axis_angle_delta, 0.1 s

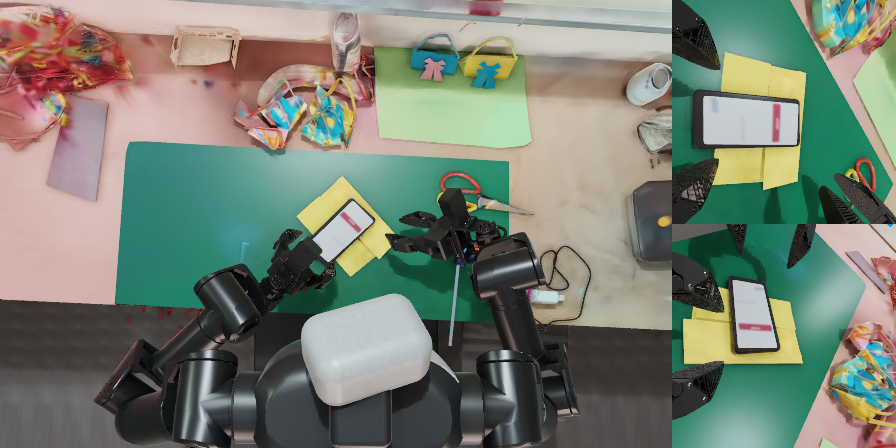R 294 -105 93, 19 69 -70, 65 -62 -43, 53. L 253 72 74, 42 -41 -81, -69 -72 1, 92. Camera 218 31 1486, 6 0 -100, 0 -100 0

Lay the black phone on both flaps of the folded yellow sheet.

right position: 1.6 -1.3 1.8; rotation: 0.01 -1.00 0.07 0.9; gripper: 6.0
left position: -0.9 2.3 2.3; rotation: 0.50 -0.84 0.21 0.5; gripper: 9.2
